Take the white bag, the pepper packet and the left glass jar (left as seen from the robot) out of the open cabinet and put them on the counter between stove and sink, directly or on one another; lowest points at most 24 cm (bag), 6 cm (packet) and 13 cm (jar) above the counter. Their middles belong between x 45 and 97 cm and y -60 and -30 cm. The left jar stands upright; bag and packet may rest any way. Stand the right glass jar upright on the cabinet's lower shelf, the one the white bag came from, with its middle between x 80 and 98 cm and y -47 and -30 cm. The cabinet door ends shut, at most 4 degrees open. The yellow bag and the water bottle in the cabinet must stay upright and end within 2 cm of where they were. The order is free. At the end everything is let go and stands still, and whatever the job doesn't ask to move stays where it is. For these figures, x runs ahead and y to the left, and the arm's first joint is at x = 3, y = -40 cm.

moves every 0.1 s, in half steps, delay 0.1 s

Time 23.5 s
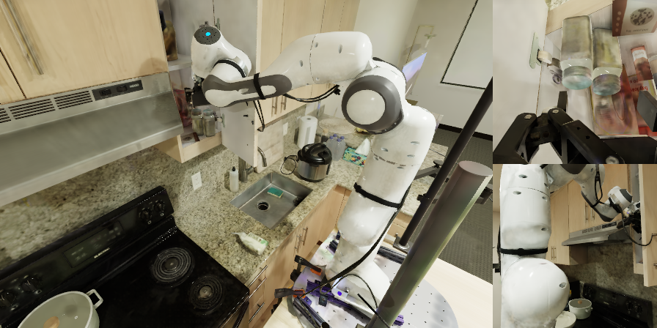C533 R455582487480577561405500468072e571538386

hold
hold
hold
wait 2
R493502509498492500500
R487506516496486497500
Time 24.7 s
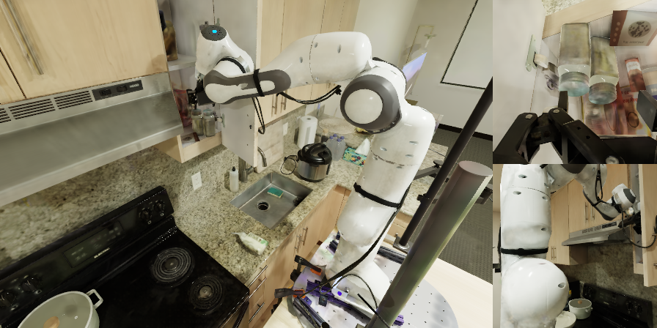C533 R454585489474581552411501455066e570539388

R449512557495466493500
R449512557495466495500
R449512557493466495500
R453514553495470495500
R459516552497474493500
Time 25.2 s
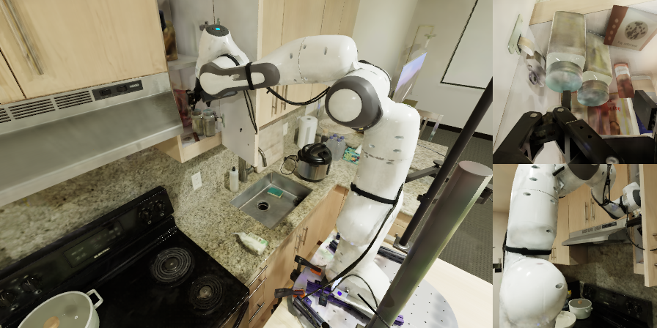C533 R448588495467584543422501438065e565541394

R465522545497482493500
R468526539497488495500
R468530534499492496500
R471532532498494498500
R471532530
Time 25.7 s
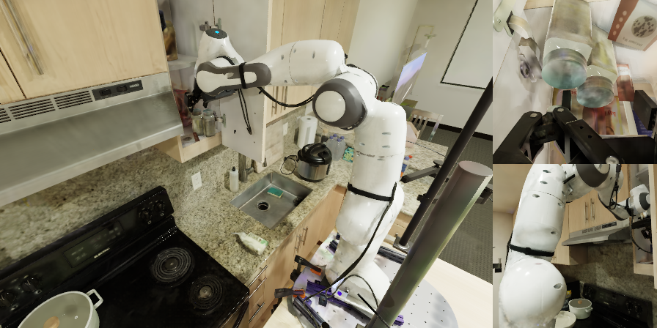C533 R445593500467586539426502433065e560544400

R471530530
R474522526
R476524523
R479524519500498498493
R481524517500498498493
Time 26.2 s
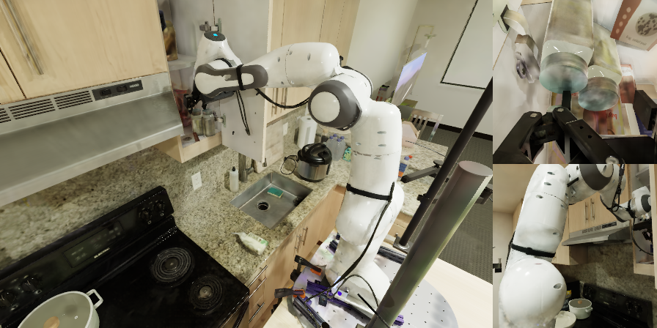C533 R444594502466586539426502433064e559546402

R481524517500498498494
R483526516
R483526516500498498489
R484526514500498498489
R484526514500498498460
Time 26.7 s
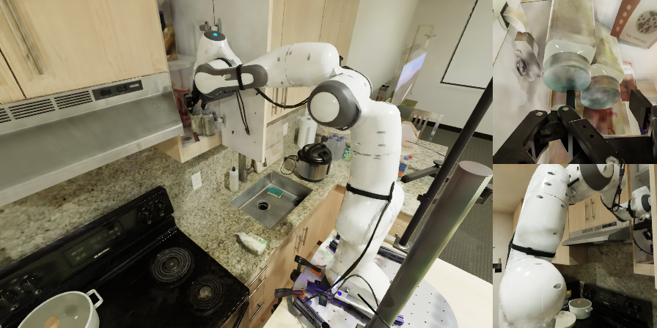C533 R443593502466585539426501432050e559546402

R486528512500498498460
R486530510501498496460
R489532508499498496461
R489522508499498496471
R489512506499498496481
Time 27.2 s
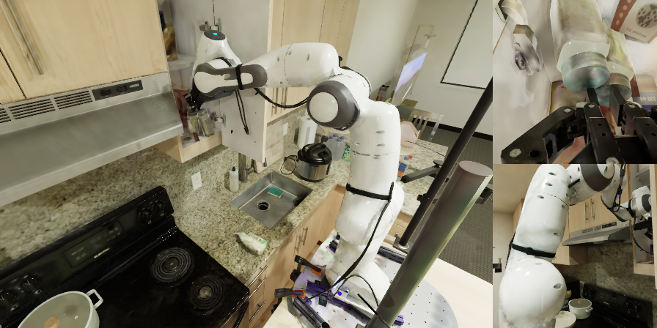C533 R442592503465585540426501432009e558546402

R483494507499498496492
R474476508
R478476509
R482478509
R487486508
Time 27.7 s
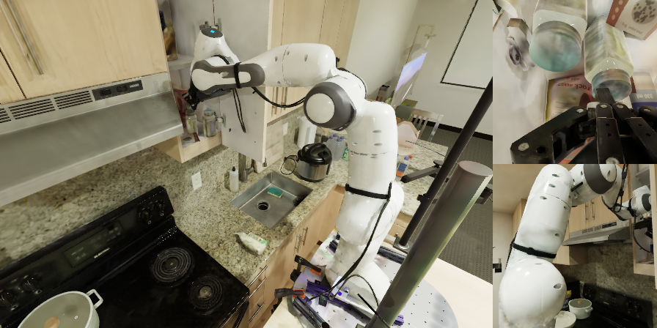C533 R440591503465585538427501432000e556547404

R491492507
R491494507
R493494505
R495494505
R497494506
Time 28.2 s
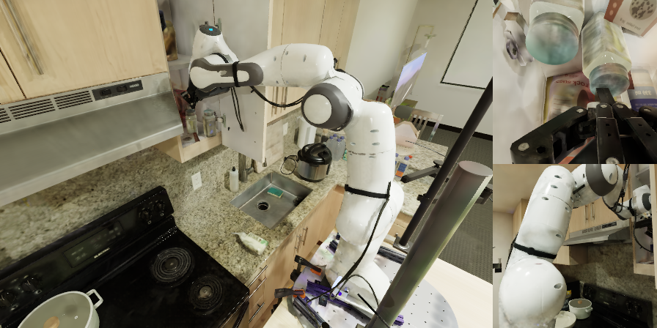C533 R439590503465586538427501432000e555548405

R501496506
R501498504
R504500503
hold
hold
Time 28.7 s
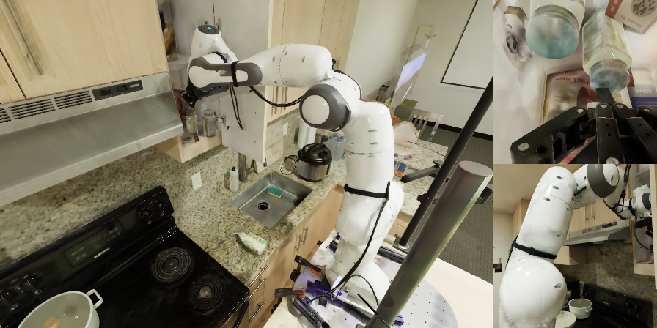C533 R439589504466586539427502431000e555549405

hold
hold
hold
R498500498502500502540
R497500495501500504540
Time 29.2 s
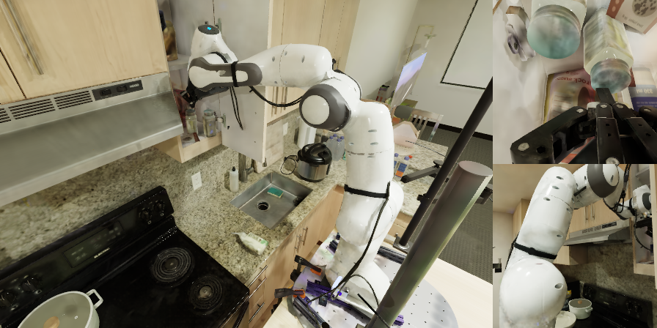C533 R439589504466586539427502432001e554549405

R495500493503500507540
R491502491505502509540
R492504489506502511540
R494506487506502511537
R500510488506502511527
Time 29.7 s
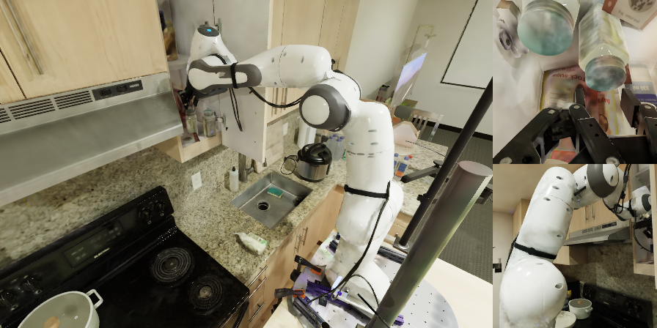C533 R436590504463584540428501431051e554549405

R504512488505504509518
R508518489503504507508
R509522491501504504500
R509524491501504504500
R509524493501504504500
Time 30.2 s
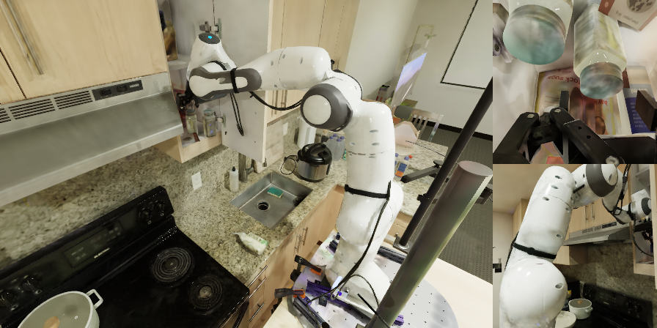C533 R435593503462583541428501431069e555548404

R507522493501504504500
R507518493501504504500
R507512495501504504500
R505506495503504507500
R505502495503502507494
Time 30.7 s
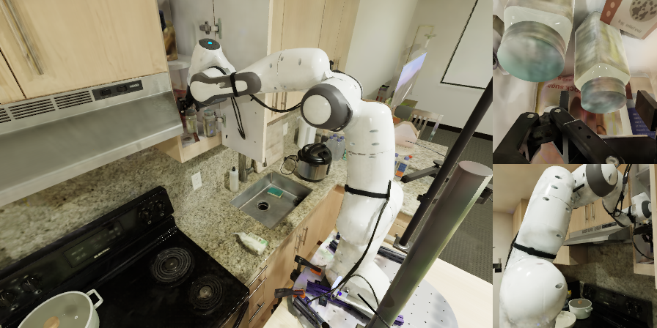C533 R435597503462583541428501431069e555548404

R505500495501502504494
R507500493501502504491
R507498493501502504495
R507498493501504504485
R509498493500502502490
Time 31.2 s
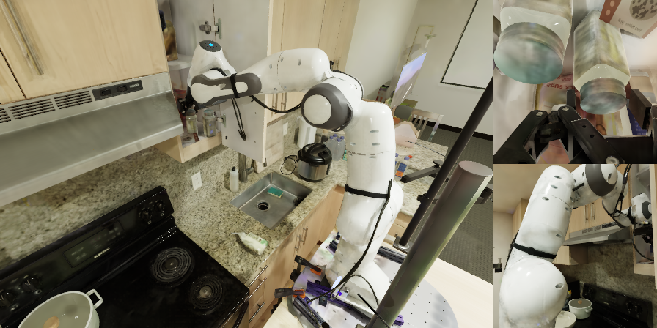C533 R435597503461582542427501431057e555548404

R507498495500502500460
R505498497500500500460
R502500500500500500460
R500500502500500500460
R500488502500500500460
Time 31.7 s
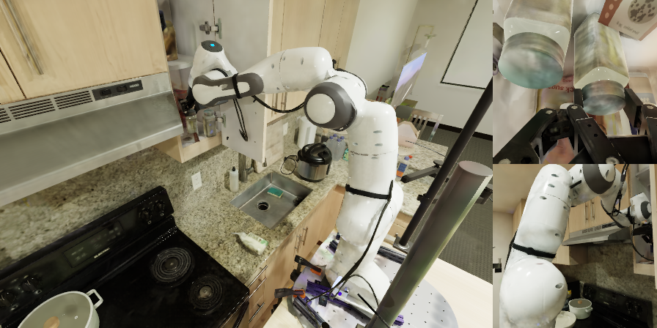C533 R436597502461582542427500432045e557547403

R498478502500500500460
R498460502
R498444502
R497446504
R497458504
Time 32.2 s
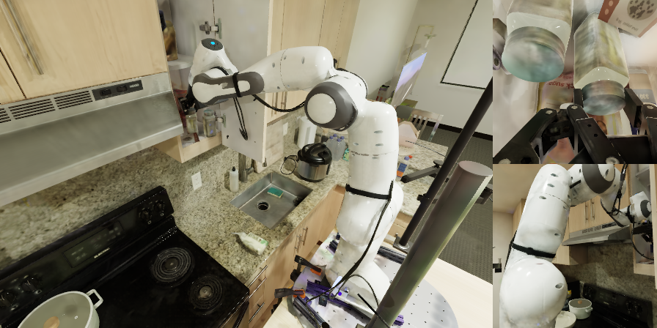C533 R437594502461581543427500432045e557547402

R495472503
R493482503
R493486503
R493484503
R491486503
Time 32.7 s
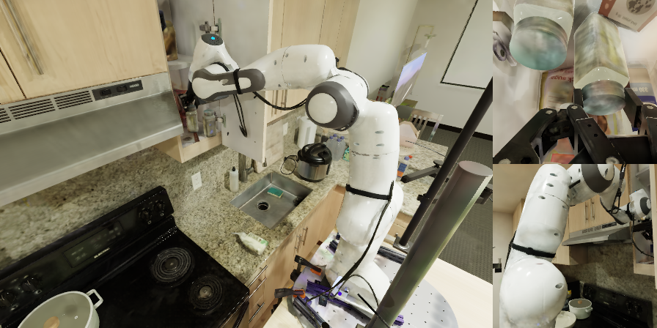C533 R437591502461581543426500432045e557546402

R490490502
R490498502
R490504502
R492506501
R496504501
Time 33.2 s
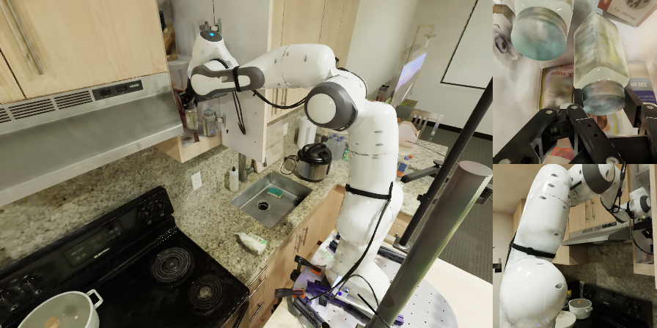C533 R436590503461582543426501432045e557547403

hold
hold
R500496498
hold
hold
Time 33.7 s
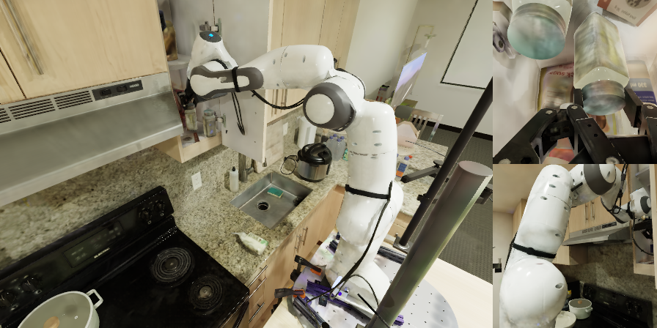C533 R436590503461582543427500432045e556547403

hold
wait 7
R509496481500498500490
R513490466498494502490
R527480431496488501490
R541472405495484503490
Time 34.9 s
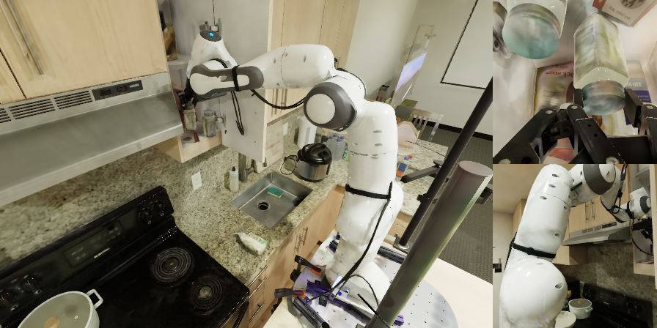C533 R435589500459582540429499430045e558546400

R559462369495478503490
R571458345493476503490
R582492337494476501490
R590530340496476501490
R582598387498484498490
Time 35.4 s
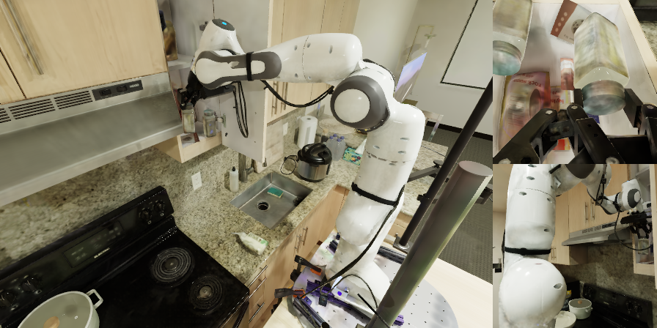C533 R442582474451582528442492419045e569539389

R571650434500492498490
R555682472505500497490
R542696490
R533692495
R527684494504502501490
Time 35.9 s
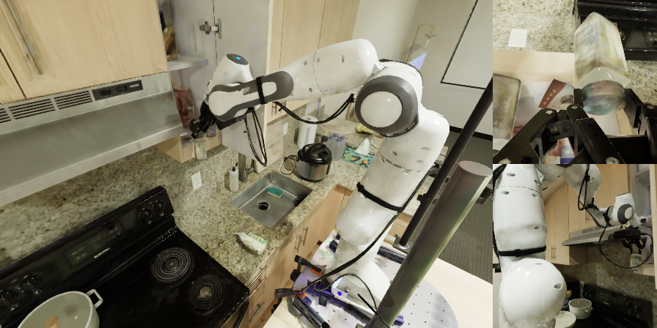C533 R451613466453585525444494417045e574537382

R521680495504500501490
R517678497504500499490
R512678500
R506678503
R499680506506500501490
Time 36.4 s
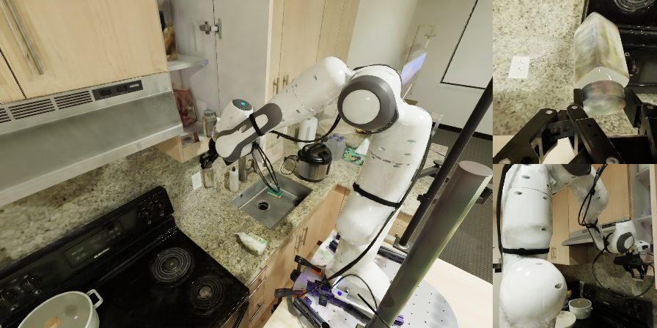C533 R456647465455586526444495417045e566541390

R495682509506502501490
R488682514508502501490
R483684520508502503490
R474684524507502505490
R465682529507504505490
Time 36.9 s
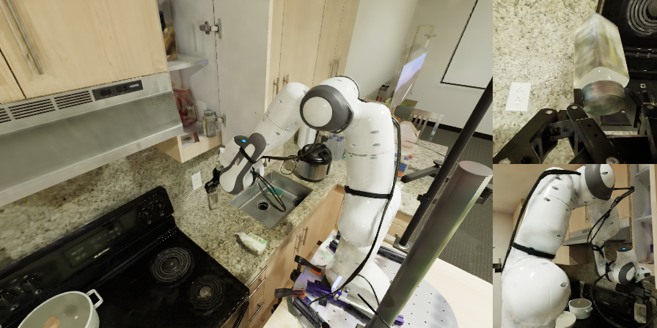C533 R457682466456586528443498418045e549553405

R456682536507504507490
R449682539507504507490
R445684540509504507490
R445684542509504507490
R445678542509502509490
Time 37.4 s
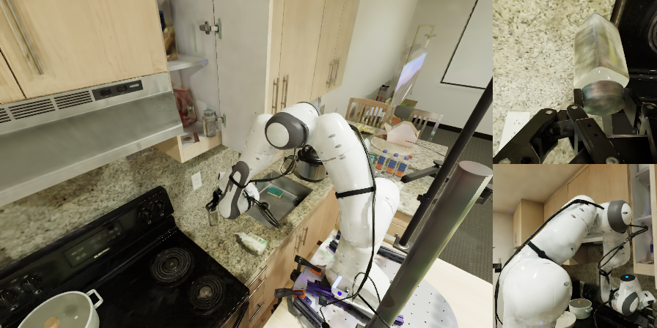C533 R454715471457585530441499419045e532576418

R447672540509502509490
R452650537509502509490
R457630532511502510490
R460604524509500509490
R463584517509500507490
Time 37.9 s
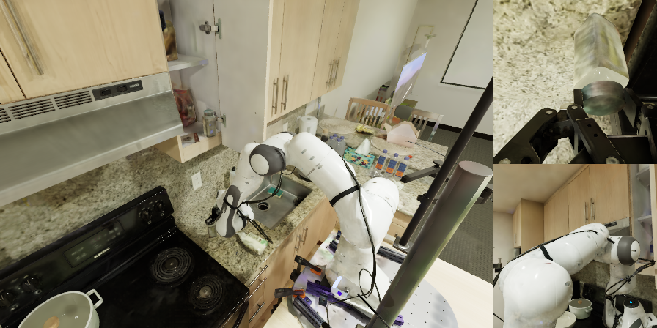C533 R449743477457584532439499421045e524603424

R470566512507498507490
R475554506507498507490
R479544503507498507490
R484536502507498507490
R486530500505498505490
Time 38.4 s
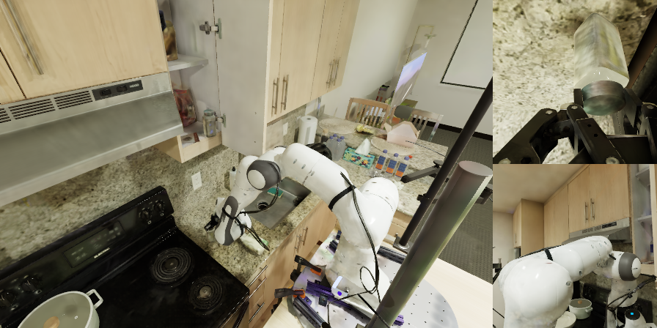C533 R447754478456583533439499421045e522615425

R486524498505498505490
R488520496505498505490
R488516496505498505490
R491514495505498505490
R491512495505498505490
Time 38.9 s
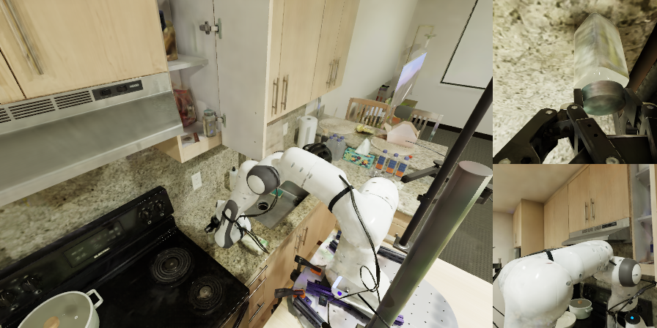C533 R447758479456583534439499421045e522620425

R491510495505498505490
R491508495505498505490
R493504495506498503490
R493502495506496503490
R493500495506498503490
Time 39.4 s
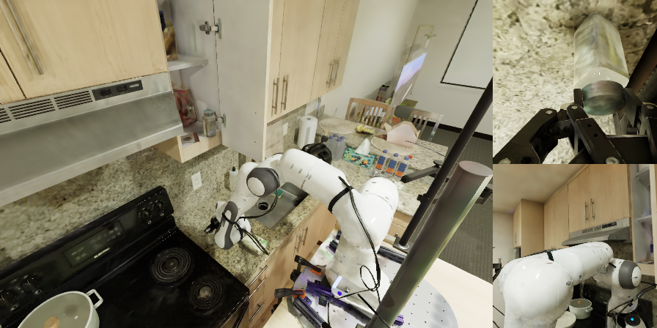C533 R446759479456583534439500421045e522622424

R493500493503498505490
R495502493
R497502493
hold
hold
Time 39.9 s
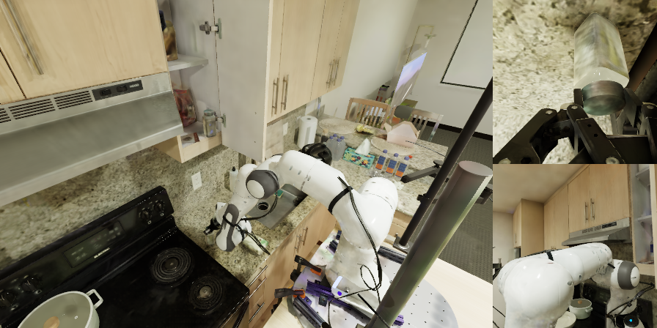C533 R446759478454582535439500420045e521623423

hold
hold
hold
hold
hold
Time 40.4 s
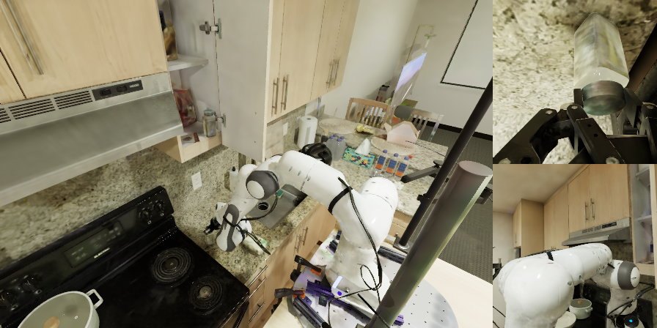C533 R445759478454581535439500420045e521623423

hold
R502500500500500498527
R502498498500500498527
R502498498500500498527
R502500498500500498520
R509484493500500498511
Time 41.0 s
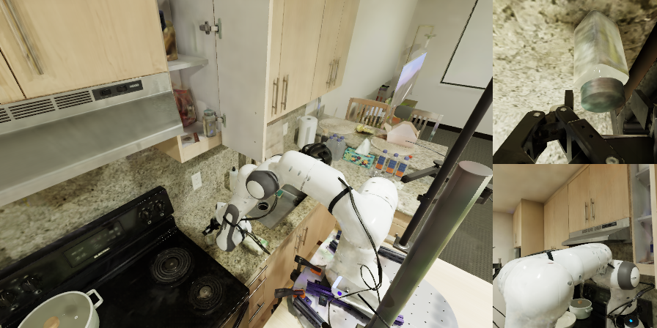C533 R445759478453581535440500420070e521622423

R514468490
R521438483496500497500
R530412476495502495500
R537384469487504492500
R542364462482508487500
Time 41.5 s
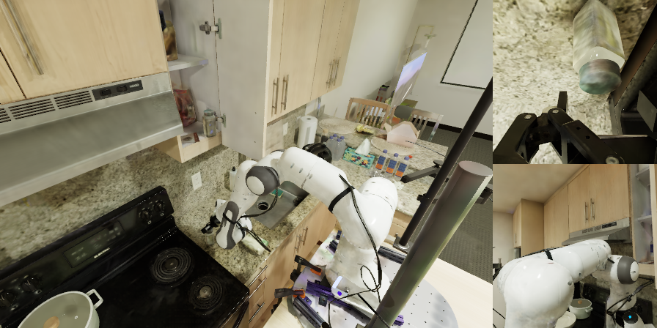C533 R445750478452580536439500420072e522612422

R551342455474510482500
R559326448467512477500
R564312441463514476500
R569306436461516476500
R569304434463516476500
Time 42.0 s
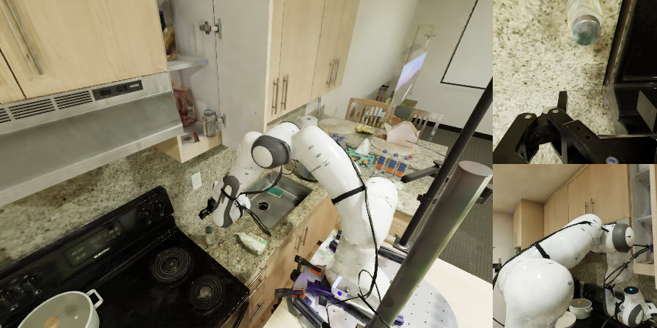C533 R447723476461587529434495425072e527586419

R569308432463516478500
R566310439471516481500
R563314447476516482500
R557316456484518485500
R551318461492520489500
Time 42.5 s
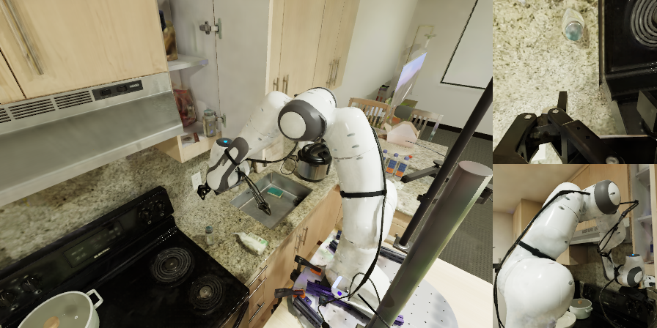C533 R454687470472595517426490433072e543556406

R545318471501520494500
R544320480509522495500
R540322490516522498500
R539324498522524499500
R533326507530524503500
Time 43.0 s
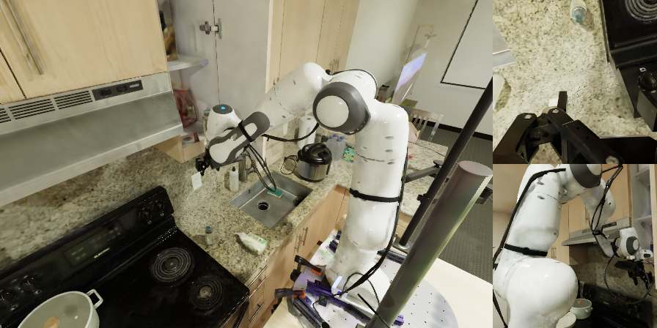C533 R457651470476594526417494444072e560543393

R530326513536526504500
R528326518540526504500
R525324522542526504500
R515328533543528507500
R508332542547530509500
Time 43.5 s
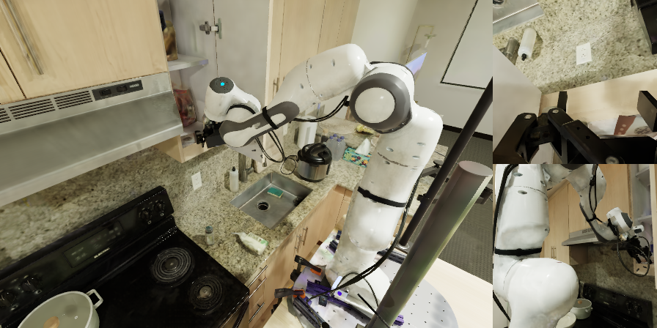C533 R461617475478582552409502458072e575537385

R497362556549532512500
R489392569548532516500
R483426570542528515500
R479448568537526512500
R477468555527520508495
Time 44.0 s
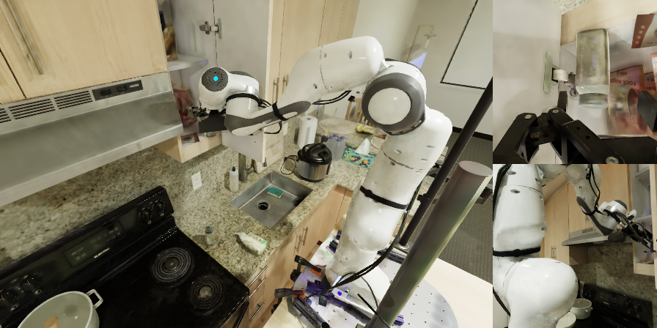C533 R461591486483558580402501478072e577537382

R475478545519516505495
R479488529512510502495
R485492520508506499500
R488496512505504497500
R491498509
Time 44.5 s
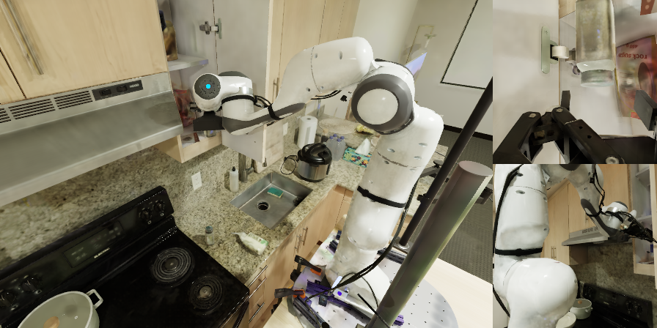C533 R459588491485551585401498484066e574537384

R491500507
R491502507
R491502507
R493502505
R497502504
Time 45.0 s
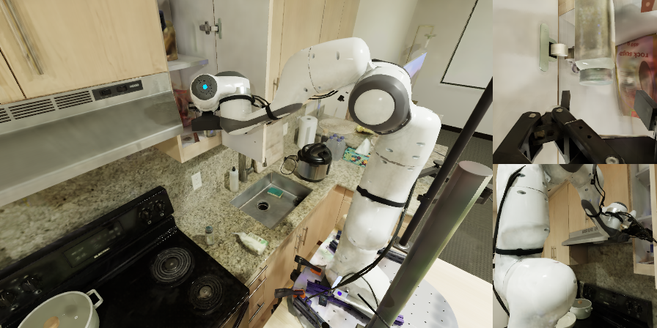C533 R458588492487550585401500485066e572538384

hold
hold
hold
hold
hold
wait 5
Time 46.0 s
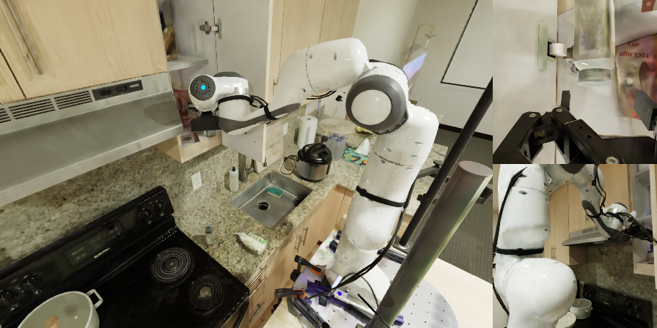C533 R458588492487550586401500485066e572538385

hold
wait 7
R500510510
R497516520
R495524534
R491528543
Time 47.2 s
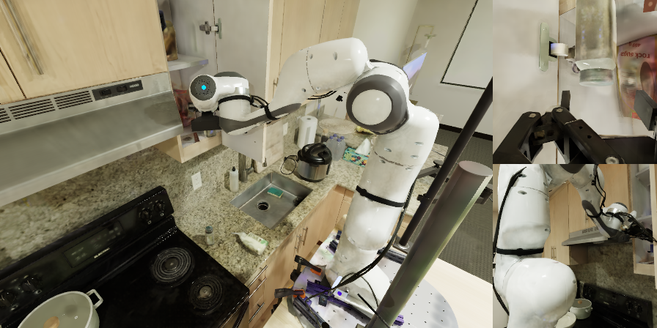C533 R459589493488550586401501486066e571538385

R485530546
R479528547
R475522545
R471518544501496504500
R471516544501496506500
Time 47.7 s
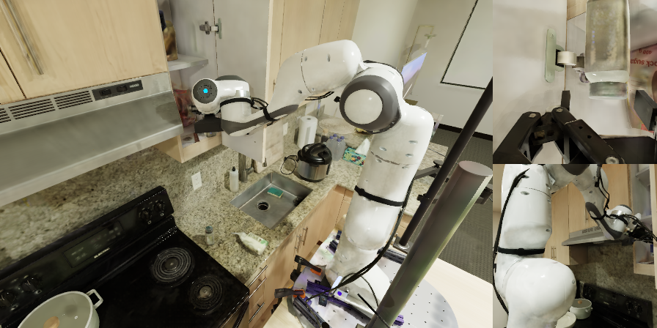C533 R460594498489551585401503486066e569539387

R471514544501496506500
R472510538501498506500
R473506530501498506500
R472504522501498506494
R475502518501498506494
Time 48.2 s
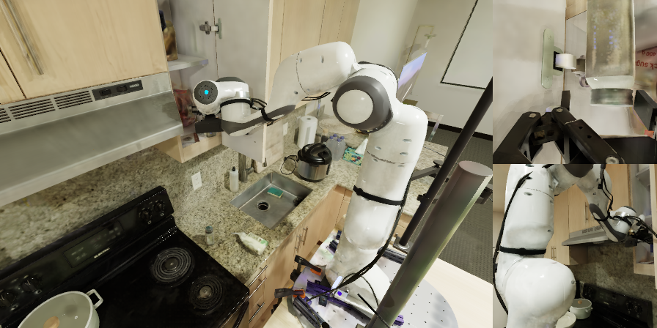C533 R459596501489551585401502486065e567540389

R477502519501498506492
R477502517
R479502515501498504487
R486502512502500502490
R491500507502500502460
